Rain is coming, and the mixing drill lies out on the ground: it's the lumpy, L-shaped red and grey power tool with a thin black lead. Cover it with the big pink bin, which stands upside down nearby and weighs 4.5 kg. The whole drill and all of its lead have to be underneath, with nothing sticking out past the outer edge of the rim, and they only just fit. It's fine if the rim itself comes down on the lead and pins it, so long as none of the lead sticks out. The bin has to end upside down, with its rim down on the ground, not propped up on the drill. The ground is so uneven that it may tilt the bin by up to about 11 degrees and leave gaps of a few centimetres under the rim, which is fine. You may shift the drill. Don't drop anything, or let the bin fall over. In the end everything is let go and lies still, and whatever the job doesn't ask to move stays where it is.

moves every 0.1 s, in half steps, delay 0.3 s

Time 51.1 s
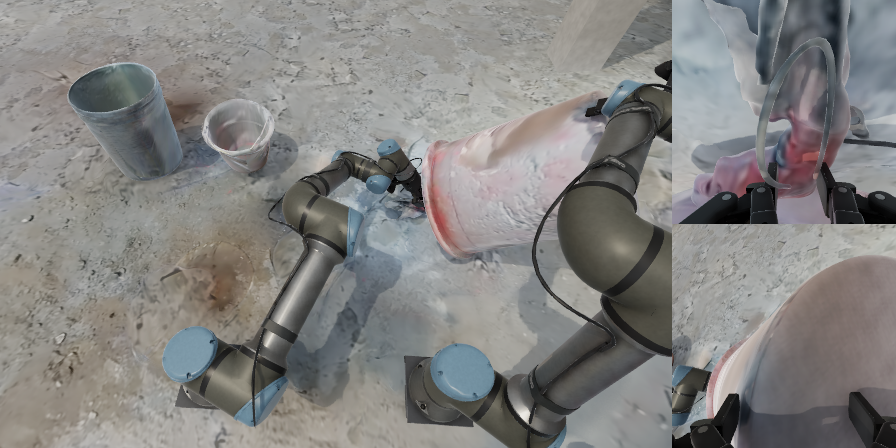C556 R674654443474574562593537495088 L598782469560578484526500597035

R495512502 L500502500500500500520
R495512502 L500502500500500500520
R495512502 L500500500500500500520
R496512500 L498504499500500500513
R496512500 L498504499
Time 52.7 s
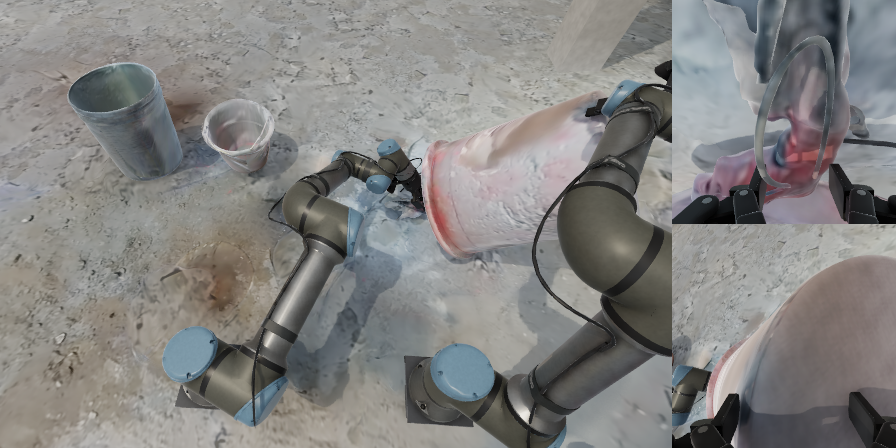C556 R673654443474574562593537495088 L598782469560578483526500597054

R495512502 L394436502499494487500
R495512502 L394440502500496489500
R496512500 L390446500500494489500
R496512500 L390448500500496489500
R495512502 L389452498498494489500
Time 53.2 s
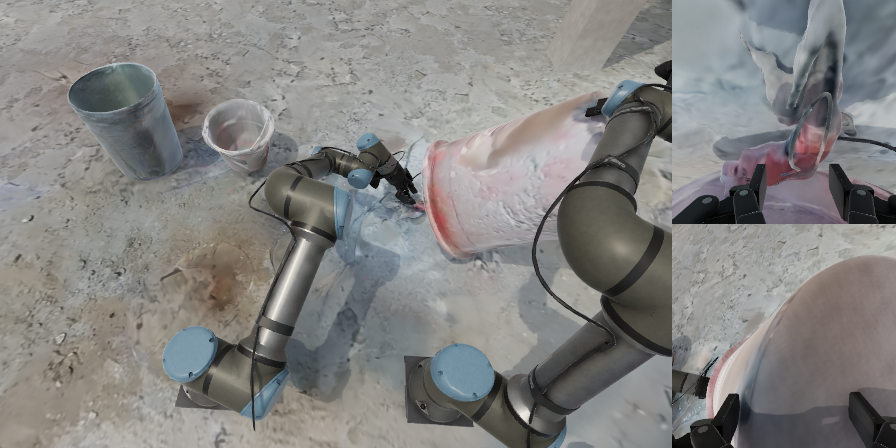C556 R673654443474574562593537495088 L580772470565574484523500597054

R495512502 L389452500498496489500
R495512502 L387456499498494489500
R495512502 L387458499500494489500
R495512502 L387460499500494489500
R495512502 L386460501497496490500
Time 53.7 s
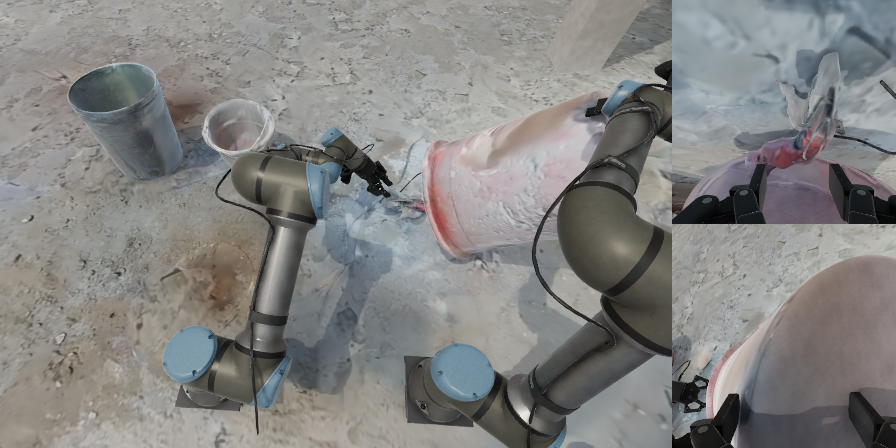C556 R673654443474574562593537495088 L554761469572568486519500598054

R495512502 L385464504498496489500
R495512502 L384466506498494489500
R495512502 L405474506499494491500
R495512502 L427478506500496494500
R495512502 L464488505
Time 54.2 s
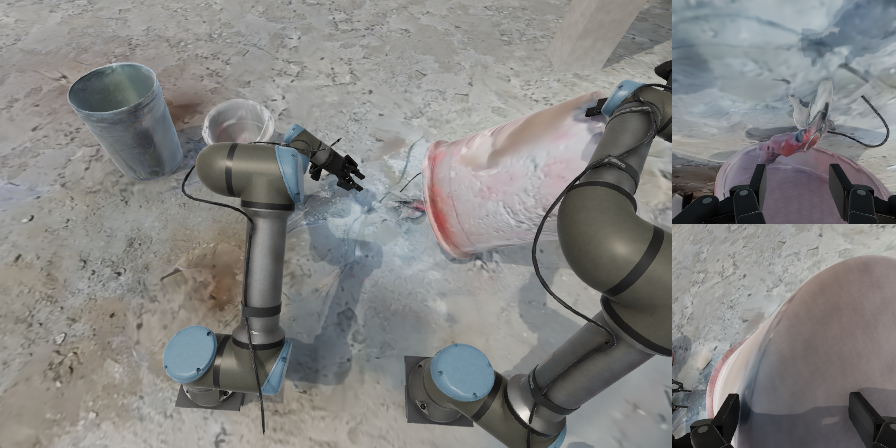C556 R673654443474574562593537495088 L528753469578562488515500599054

R495512502 L484492502
R495512502
R495512502
R495512502
R495512502
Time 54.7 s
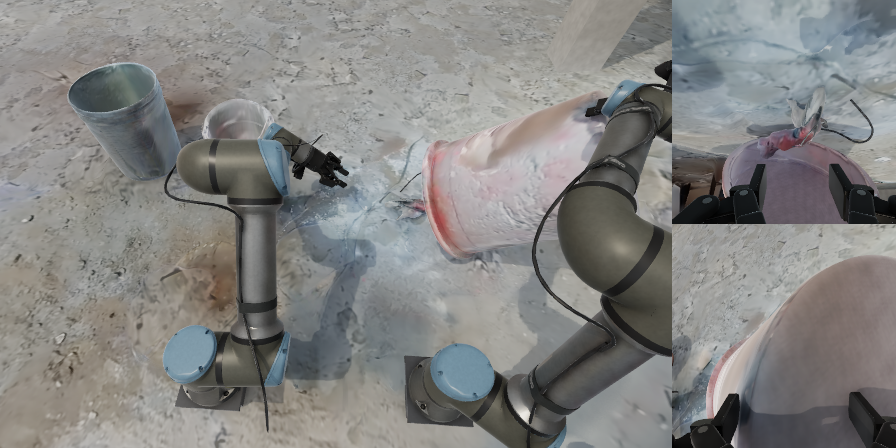C556 R673654443474574562593537495088 L516750470580559490513500599054

R495512502
R495512502
R495512502
R495512502
R492510503
R488510504
R481508505496498500500
R474508505496500499500
R469506507495500496500
R467506508
R463506511495500496500
R464506510497500497500
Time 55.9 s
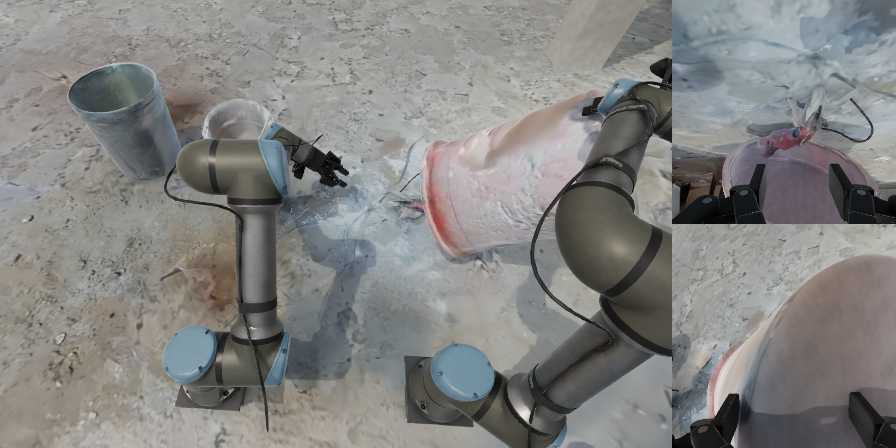C556 R671654444475575561593536494088 L516750470580559490513499599054

R471508508
R474508507497500497500
R469508507
R469508507495500496500
R472510506
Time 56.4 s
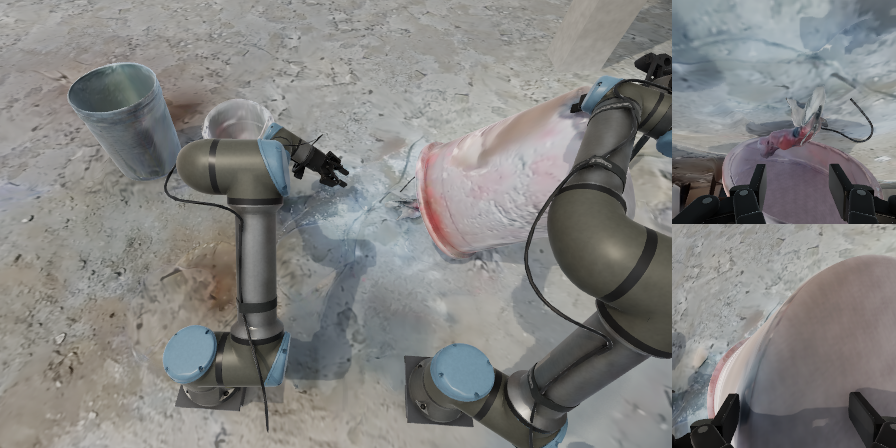C556 R664653445478576561594532494088 L516750470580559490513499599054

R471510508495500496500
R472510506
R472510506497500497500
R472510506497500497500
R472510506
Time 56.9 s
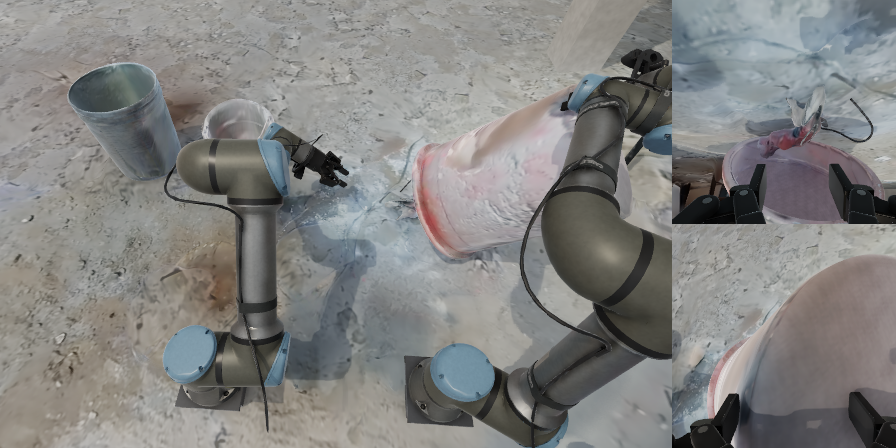C556 R658652447481578560596528493088 L516750470580559490513499599054

R474510507494500498500
R472512506495500496500
R472512506
R472512506497500497500
R472512506
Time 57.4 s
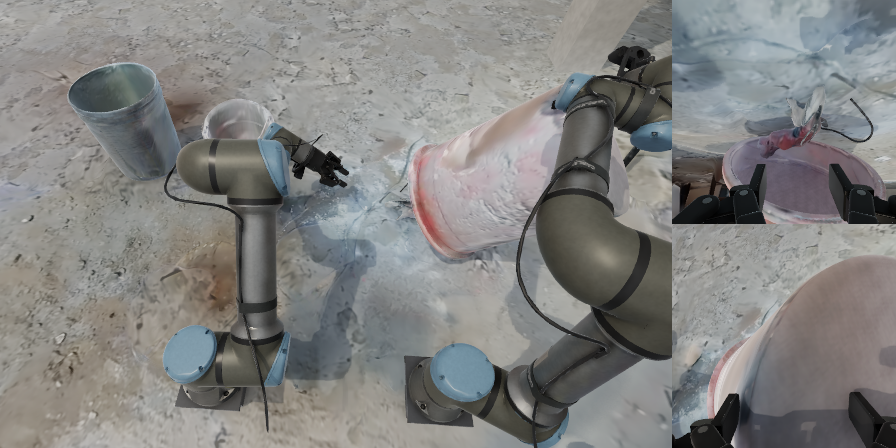C556 R653652449484579559597525493088 L516750470580559490513499599054

R472512506497500497500
R474512505495500496500
R472512506495500496500
R474512505
R474512505496500499500
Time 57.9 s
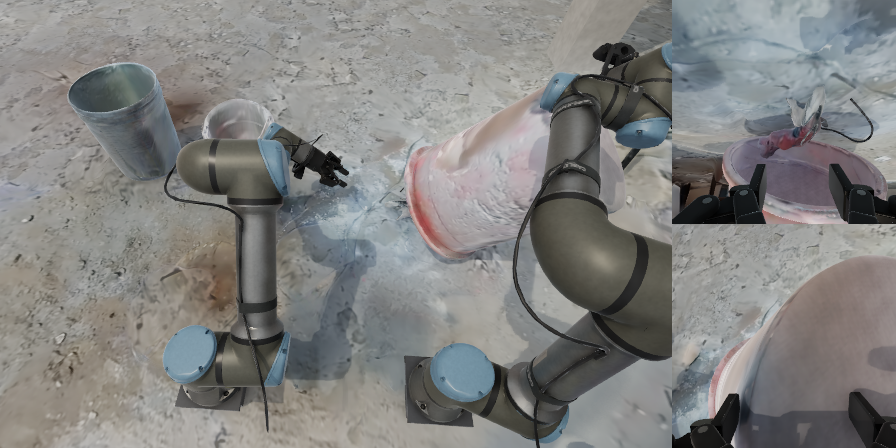C556 R647652450487580559597521493088 L516750470580559490513499599054

R474514507495502496500
R474514507495502496500
R474514505495502496500
R474514505495500496500
R474514505
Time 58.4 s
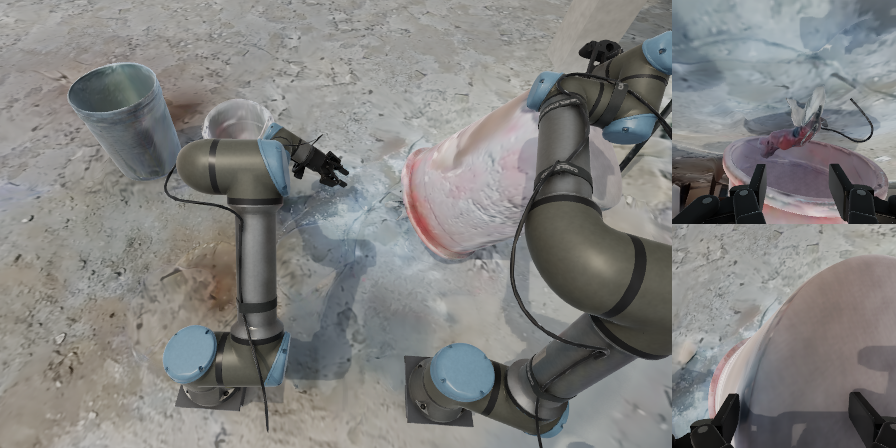C556 R641652452490581558598518492088 L516750470580559490513499599054

R474514505497500497500
R473514504497500497500
R474514505
R476514506495500496500
R474516505495502496500
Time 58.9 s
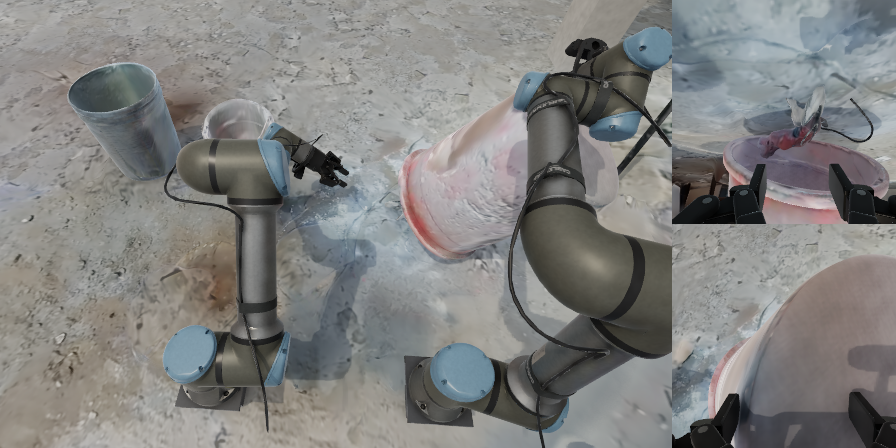C556 R636653453493582557599514492088 L516750470580559490513499599054

R474516505495502496500
R477516504495502496500
R474516507495500496500
R476516506495500496500
R478516507495500496500
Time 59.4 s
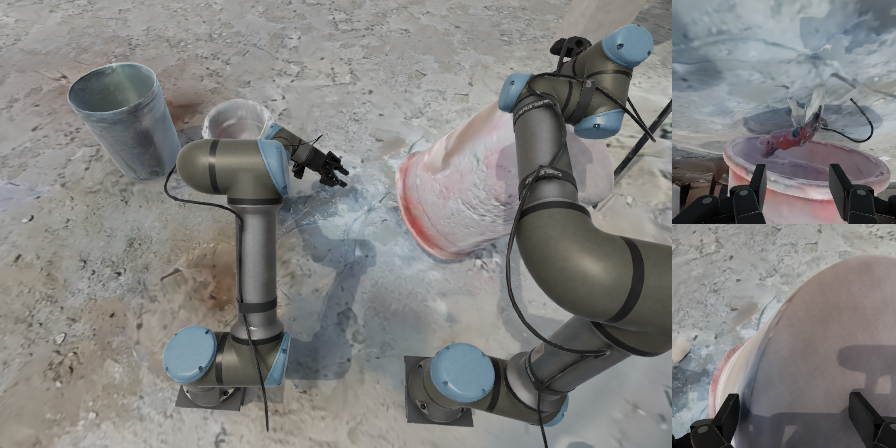C556 R630653455496583556599511491088 L516750470580559490513499599054

R476516508495500496500
R476516506495500496500
R478516507495502496500
R477516508495502496500
R477516508495502496500
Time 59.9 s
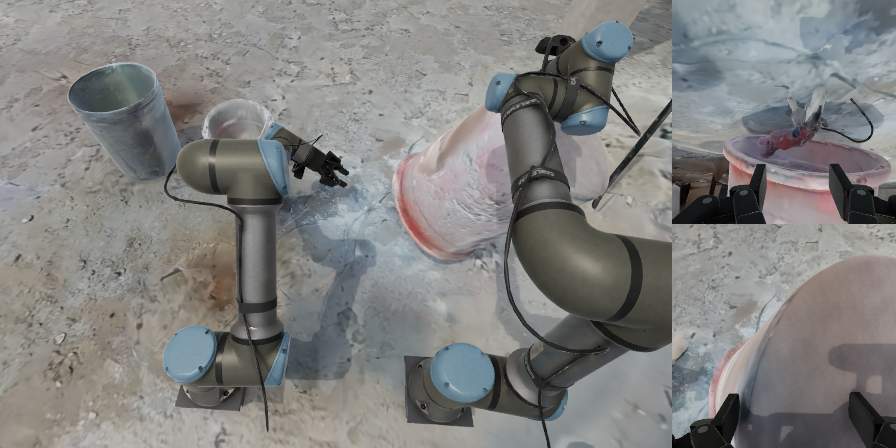C556 R624654457499583555599507492088 L516750470580559490513499599054

R480516507
R480516507495500496500
R480518507
R484518509495500496500
R493514506
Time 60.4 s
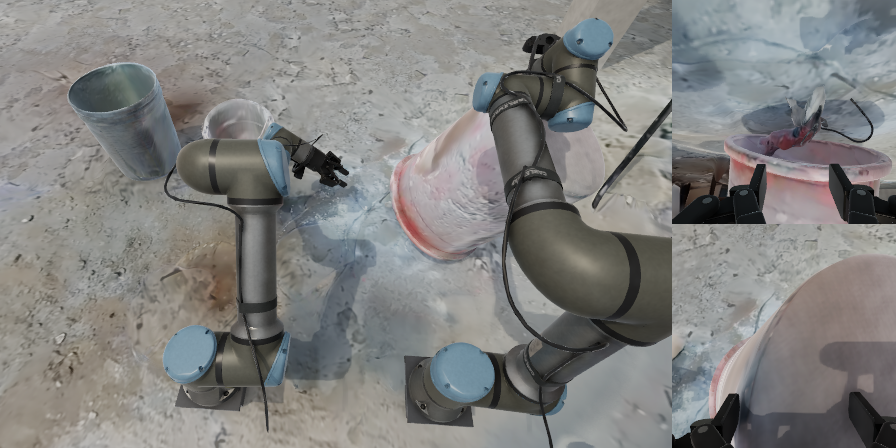C556 R620655458502584554599504491088 L516750470580559490513499599054

R492516505
R492516503496500499500
R490516505
R490516505495500496500
R492516503
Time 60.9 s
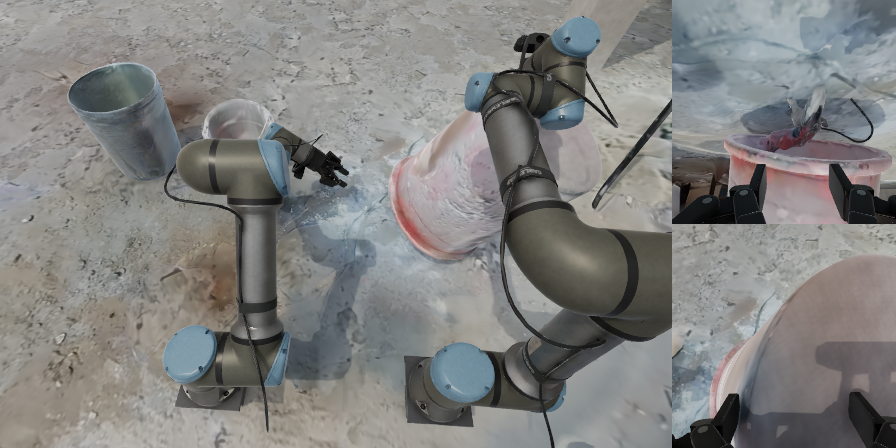C556 R616656460503584553600502491088 L516750470580559490513499599054

R494516504
R499514504
R497514503
R497514503
R495514502496502499500
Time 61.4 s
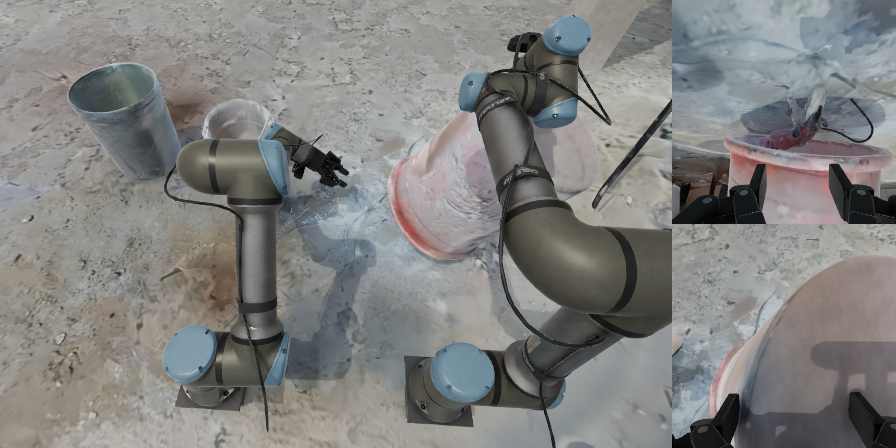C556 R614656461505585553600500491088 L516750470580559490513499599054

R495514502
R496514500
R497514501
R497514503496500499500
R499514502
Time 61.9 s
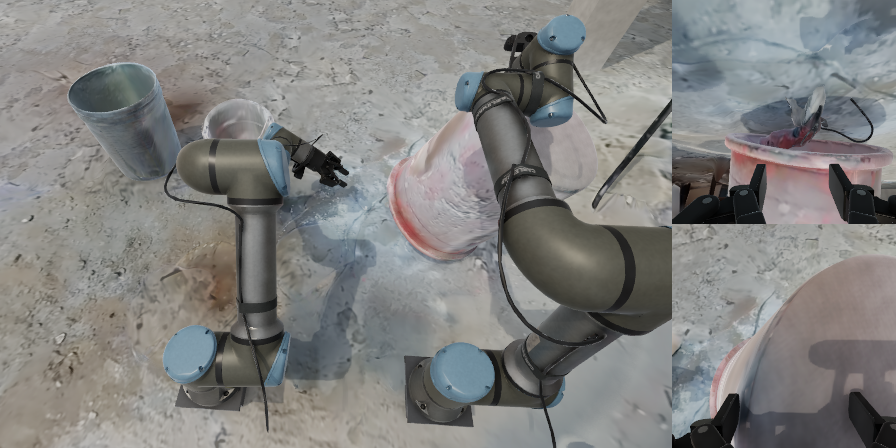C556 R613657462506585553600499491088 L516750470580559490513499599054

R499514502
R499514502
R497514501
R497514503496500499500
R497514501
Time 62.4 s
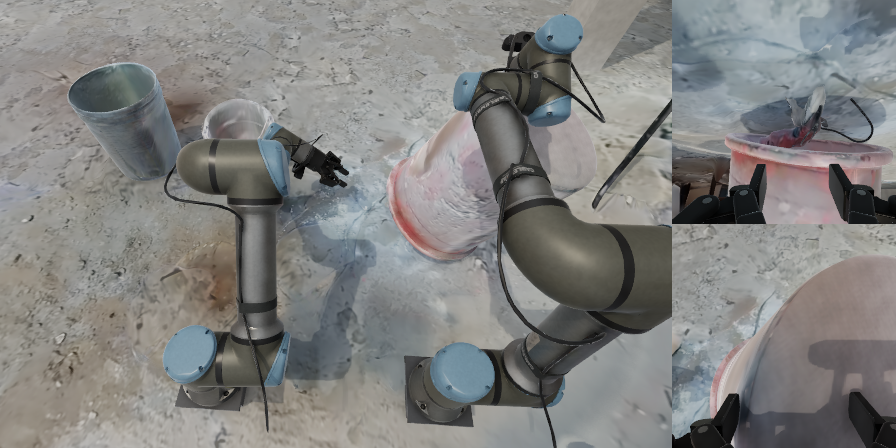C556 R612657462506585552600499491088 L516750470580559490513499599054

R497514503
R500514500
R500514500
R501514498
R501514498
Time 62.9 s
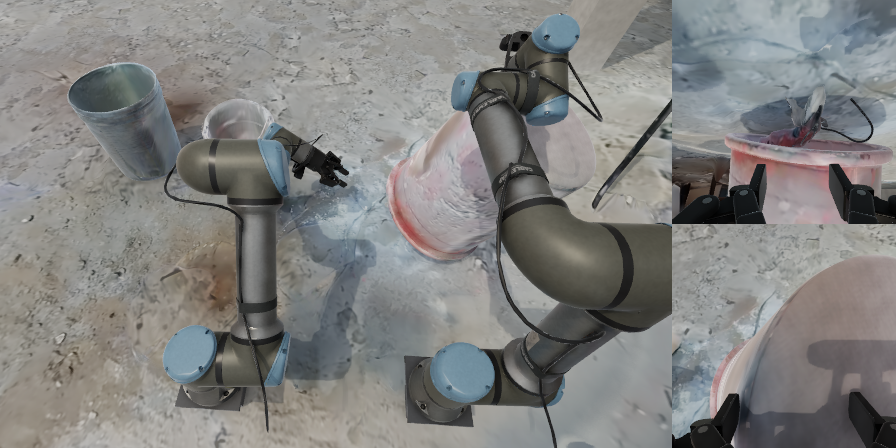C556 R611657463506585552600498491088 L516750470580559490513499599054

R501514498
R503512499
R503512499
R503512499
R503512499
R503512499
R503512499
R503512499
R503512499
R499514502494502498500
R494514504494502498500
R488516508495502496500
R487516510495500496500
R482518514495500496500
R482518514493500495500
R480518514493502495500
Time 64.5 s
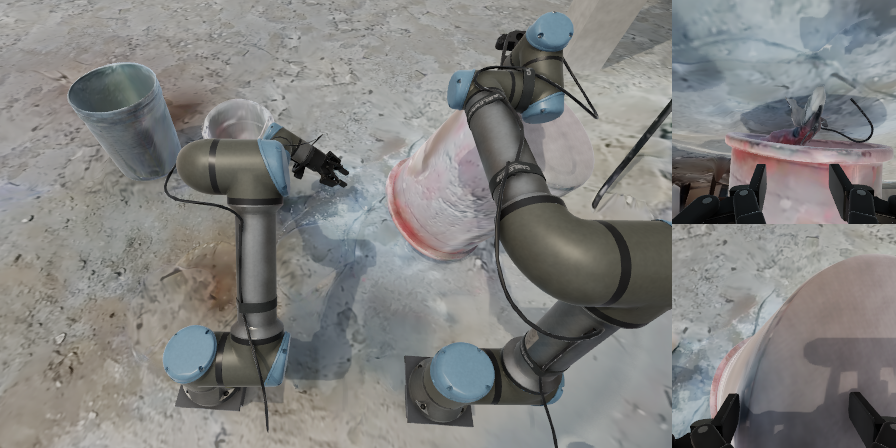C556 R609658464508586551600497491088 L516750470580559490513499599054

R480518514493502495500
R480518514496502494500
R480518514496500494500
R480518514494500493500
R480518514493500495500
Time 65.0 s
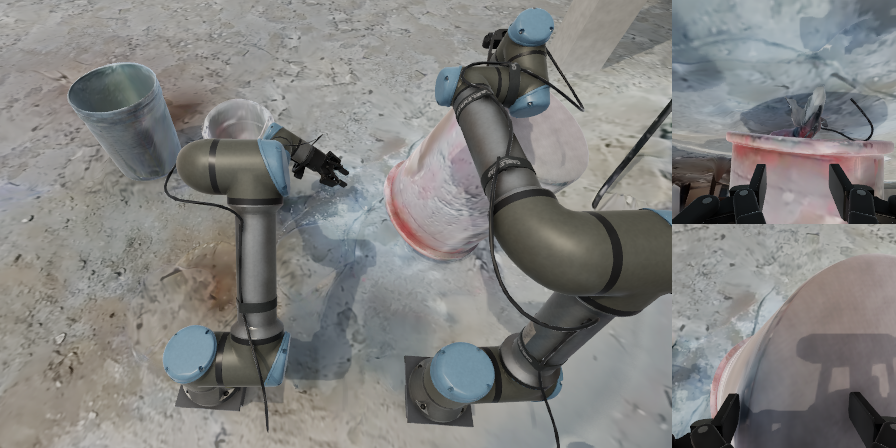C556 R604659467511587549599493490088 L516750470580559490513499599054

R480518514493500495500
R480518512496500494500
R479518511496500494500
R479518511496502494500
R480518512496502494500
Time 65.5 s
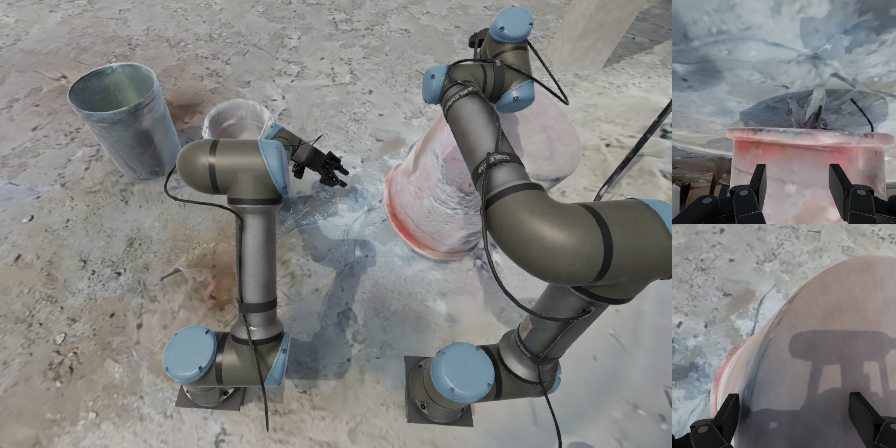C556 R599661470514587547599489491088 L516750470580559490513499599054

R481518510496502494500
R479518509496500494500
R480518507496500494500
R479518509496500494500
R480516507496502494500
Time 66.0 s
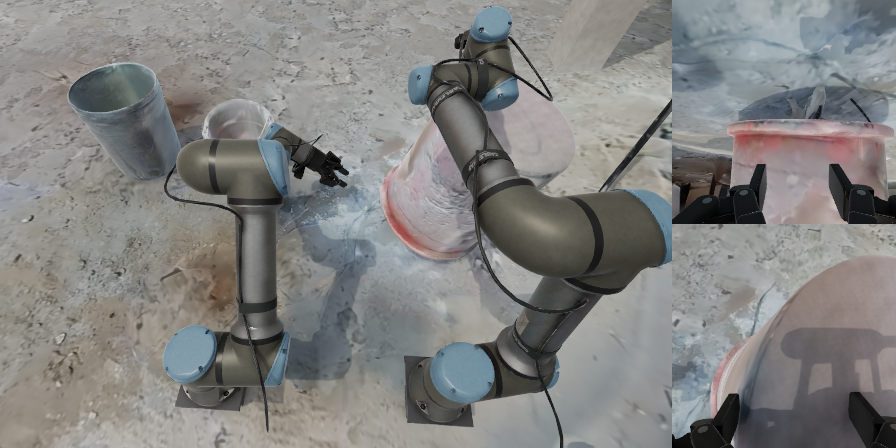C556 R593663473517587545599485491088 L516750470580559490513499599054

R479516509496502494500
R480516507496500494500
R480516507498500495500
R480516507498500495500
R478516507498500495500
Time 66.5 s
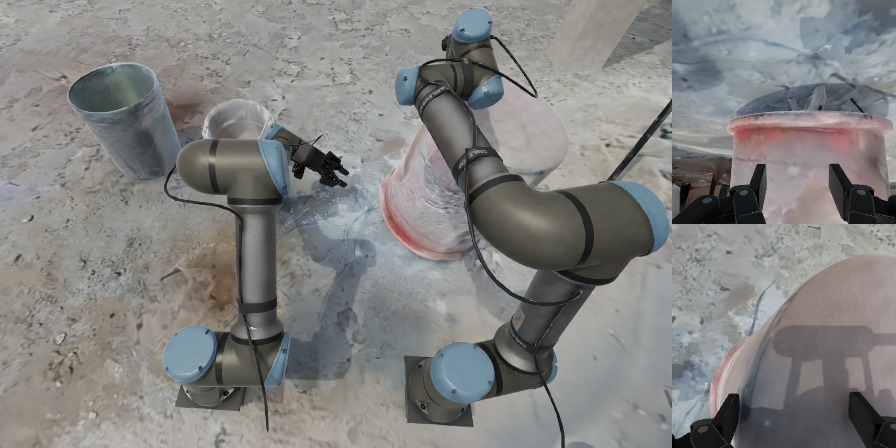C556 R588666475521588544598481491088 L516750470580559490513499599054

R478516507496500494500
R479516505496500494500
R478516507496502494500
R478514507498500495500
R480514507498500495500
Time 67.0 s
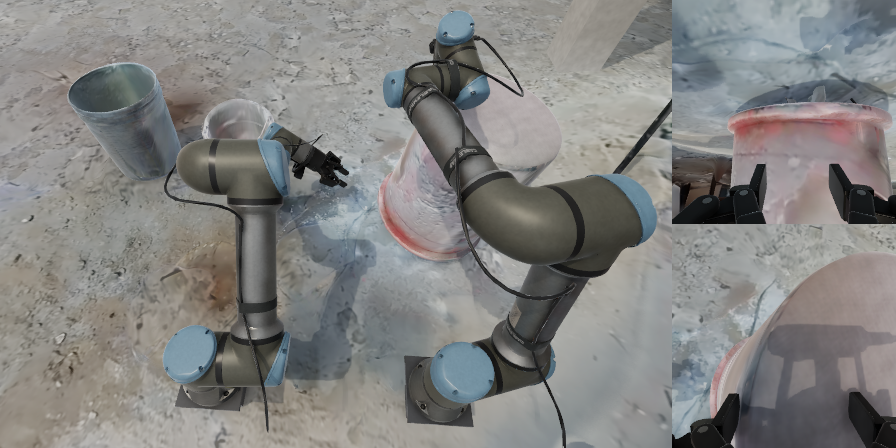C556 R582669477524587543597477492088 L516750470580559490513499599054

R489512506
R490512505497502497500
R490512505497502497500
R487512506
R489512506500500496500
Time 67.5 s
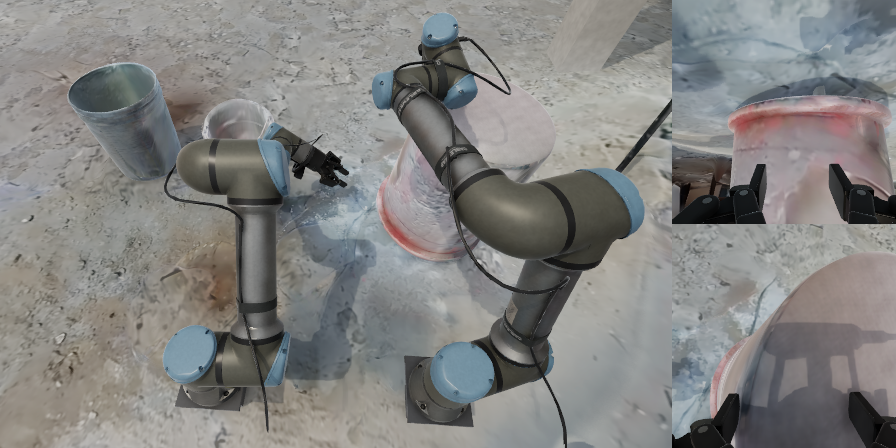C556 R578670478527587542596474493088 L516750470580559490513499599054

R490512505
R490510505498500495500
R492510503
R497508503
R499508504
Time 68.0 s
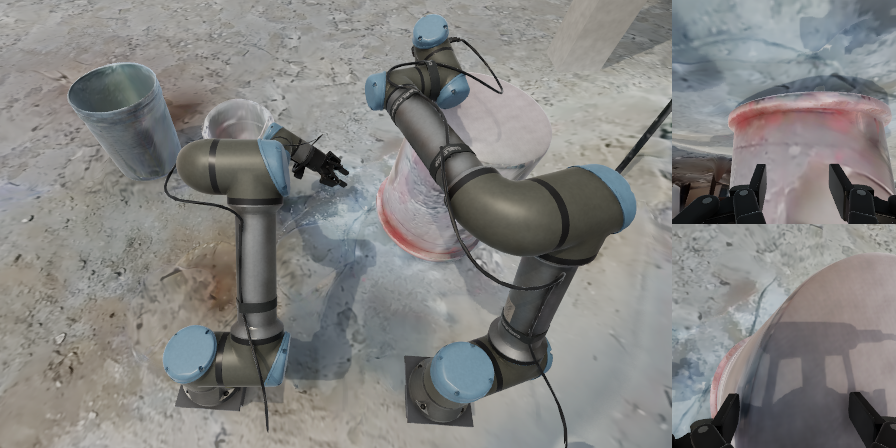C556 R575672479529586541596472493088 L516750470580559490513499599054

R497508503
R494508504
R495508502499500497500
R497508503
R499508502
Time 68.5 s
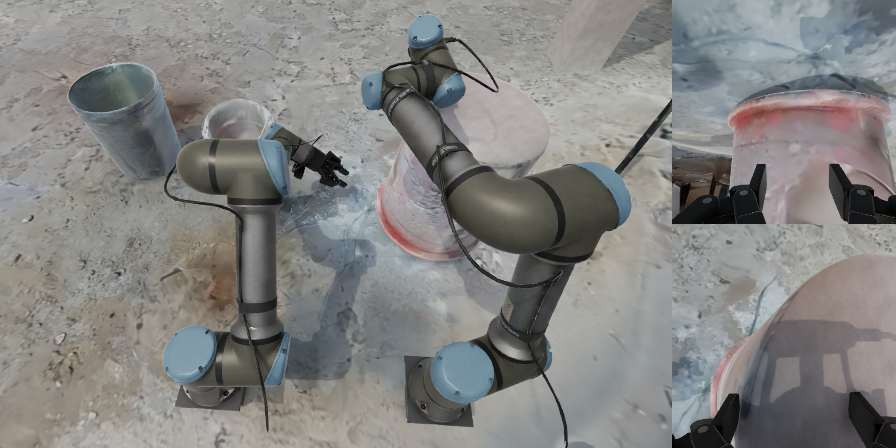C556 R573672479530586541595471493088 L516750470580559490513499599054

R499508502
R499508504499502497500
R497508503
R499508504
R499508502497500497500
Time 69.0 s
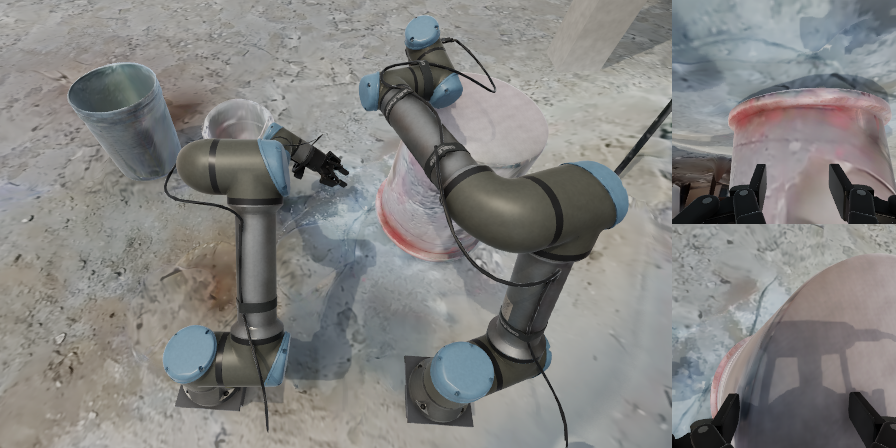C556 R572673480530586541595470493088 L516750470580559490513499599054

R499508502
R499508502
R499506502
R499506502
R497506501
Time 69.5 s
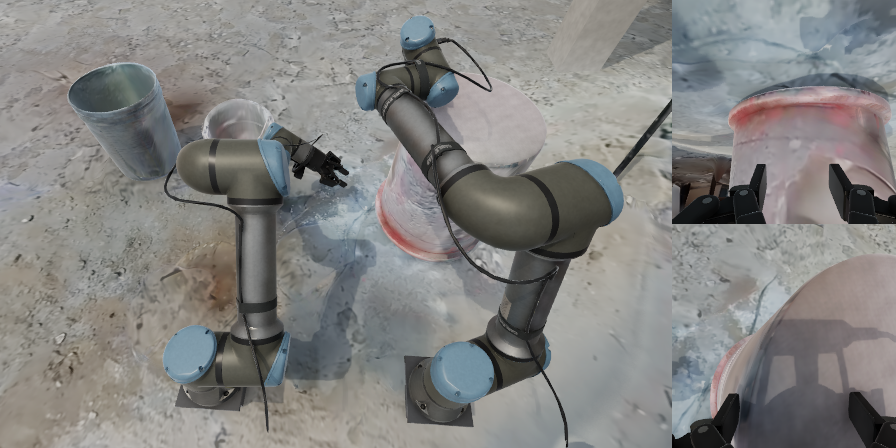C556 R571674480531586540595469493088 L516750470580559490513499599054

R497506501
R497506501
R499506502
R499506502
R499506502
R500506500
R500506500
R500508500
R500508500
R500508500
R500508500
R500506500
R496506499498500495500
R494504500497500490500
R489502502498500489500
R483500504498500489500
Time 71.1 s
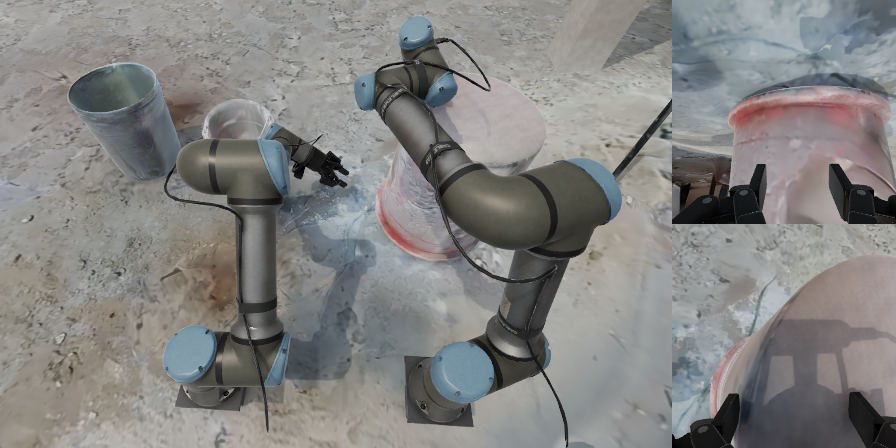C556 R570674481532586540594468493088 L516750470580559490513499599054

R481498505500500489500
R480500507500500489500
R480500507499500491500
R480502507499502491500
R477502508499500491500
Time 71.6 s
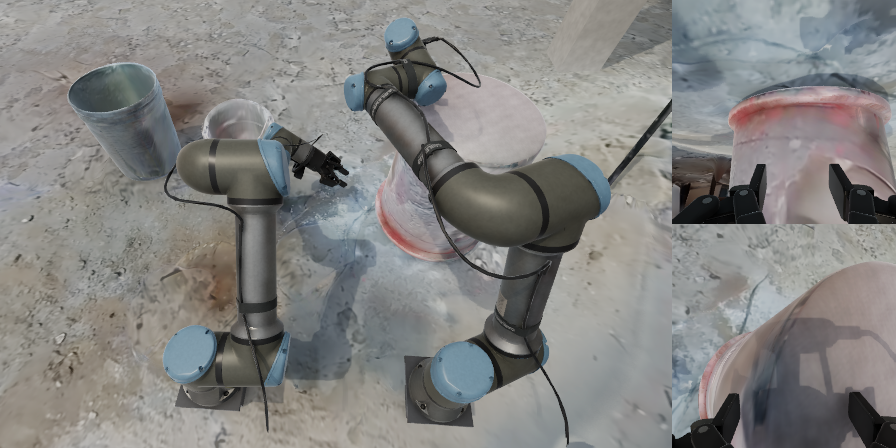C556 R568674481540583539591460493088 L516750470580559490513499599054

R477502508499500491500
R477502510498500493500
R479502509500500494500
R479502511500500496500
R479502509500500496500
